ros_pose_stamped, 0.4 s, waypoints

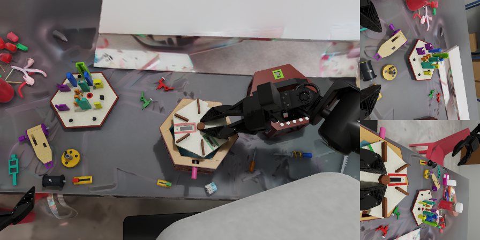R 380 -19 161, 0 86 -51, 100 1 3, 21. L 270 454 146, 75 -30 -59, -39 -92 -4, 92. Camera 151 56 914, 31 -2 -95, -5 -100 0
right_pose: {position: {x: 0.3802, y: -0.0194, z: 0.1614}, orientation: {x: -0.606, y: -0.623, z: -0.355, w: 0.343}}
right_gripper: {position: 0.0209}
left_pose: {position: {x: 0.2696, y: 0.4540, z: 0.1463}, orientation: {x: 0.870, y: -0.189, z: 0.449, w: 0.072}}
left_gripper: {position: 0.0924}

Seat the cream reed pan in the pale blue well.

right_pose: {position: {x: 0.3739, y: -0.0154, z: 0.1556}, orientation: {x: -0.665, y: -0.559, z: -0.385, w: 0.313}}
right_gripper: {position: 0.0000}
